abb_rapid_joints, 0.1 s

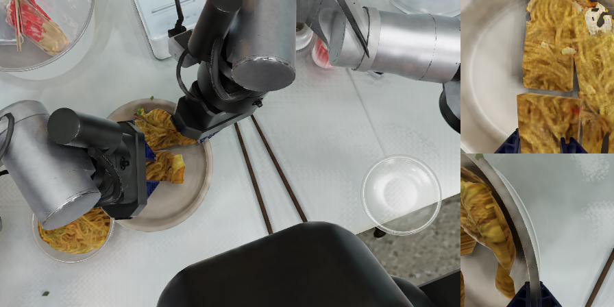R joints -65 -47 50 -103 -86 82 -36, 333 -41 128, -5 36 -93, 16 -92 -36, 7. L joints -63 52 -51 -118 79 83 -57, 310 42 138, 2 -26 -96, 94 -31 10, 29. Camera 137 -8 1063, 17 -6 -98, -36 -93 0
T_ROB_R: MoveAbsJ [-65.2,-47.1,50.2,-102.9,-85.8,82.2,-36.1], vmax, fine, tool0;
T_ROB_R: g_MoveTo 7.1;
T_ROB_L: MoveAbsJ [-63.4,51.5,-50.9,-118.0,78.8,82.6,-56.9], vmax, fine, tool0;
T_ROB_L: g_MoveTo 29.4;

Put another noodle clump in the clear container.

T_ROB_R: g_MoveTo 0.0;
T_ROB_L: MoveAbsJ [-63.0,55.5,-50.4,-120.3,80.0,84.4,-56.1], vmax, fine, tool0;
T_ROB_L: g_MoveTo 26.8;
